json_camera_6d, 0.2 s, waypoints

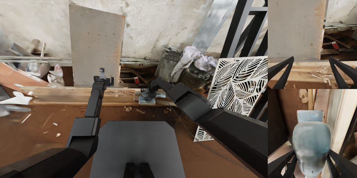R 158 65 750, -7 55 83, 1 -83 56, 69. L -234 -93 634, -7 -47 88, 99 7 11, 99. Base. Camera 939, 0 -50 -87
{"right": {"position": [0.158, 0.065, 0.750], "rotation": [-0.998, -0.047, -0.053, 0.010, -0.831, 0.556], "gripper": 0.069}, "left": {"position": [-0.234, -0.093, 0.634], "rotation": [0.110, -0.881, -0.459, 0.992, 0.066, 0.110], "gripper": 0.099}, "base": [0.000, 0.000, 0.000]}

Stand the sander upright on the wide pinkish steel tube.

{"right": {"position": [0.159, 0.063, 0.757], "rotation": [-0.997, -0.051, -0.054, 0.011, -0.827, 0.562], "gripper": 0.027}, "left": {"position": [-0.234, -0.093, 0.634], "rotation": [0.110, -0.882, -0.459, 0.992, 0.066, 0.110], "gripper": 0.099}, "base": [0.000, 0.000, 0.000]}
